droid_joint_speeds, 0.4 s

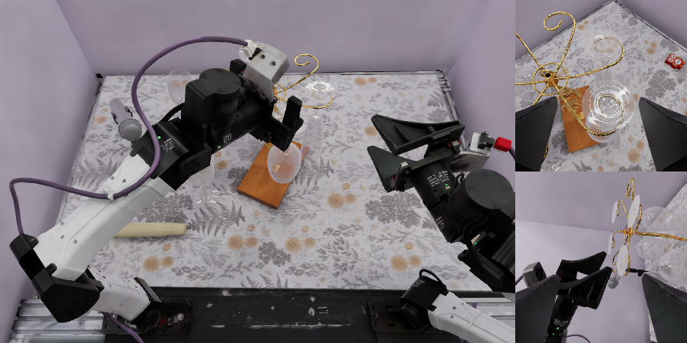R joints 43 35 57 -23 26 81, 210 -165 414, 96 29 0, 5 -16 -99, 89. L joints -47 80 93 -28 -4 -2, 295 -2 391, 70 -66 -27, -68 -73 0, 89. Camera -169 26 934, 52 2 -86, 0 -100 -3

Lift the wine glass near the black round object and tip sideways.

[0.00, 0.00, 0.00, 0.00, 0.00, 0.00, 0.00, -0.09, -0.34, -0.25, -0.07, -0.43, -0.11, 0.00]
